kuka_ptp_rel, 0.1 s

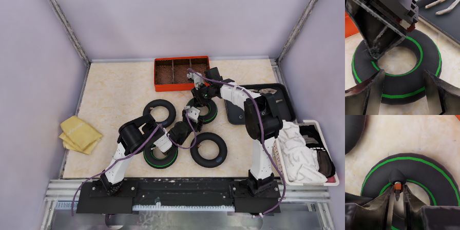R joints 22 117 83 -25 -25 -17, 412 -71 59, 27 58 -77, 74 -63 -22, 13. L joints -56 126 48 74 -21 -2, 344 -80 62, 83 -56 -8, -56 -83 1, 56. Camera -160 10 979, 48 4 -88, 1 -100 -4

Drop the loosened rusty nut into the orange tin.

R: PTP_REL {A1 0.43, A2 -0.75, A3 -1.21, A4 0.40, A5 0.19, A6 -7.56}
R: GRIP(0.0)
L: GRIP(55.7)
